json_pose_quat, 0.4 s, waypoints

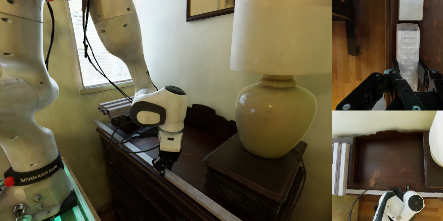R 357 -175 10, -1 15 -99, 100 2 0, 32. Camera 5 -563 463, 64 69 -35, 73 -68 -1
{"arm": {"position": [0.357, -0.175, 0.010], "rotation": [0.055, -0.698, -0.712, -0.052], "gripper": 0.032}}

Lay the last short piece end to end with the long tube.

{"arm": {"position": [0.360, -0.174, 0.006], "rotation": [0.051, -0.703, -0.708, -0.047], "gripper": 0.046}}
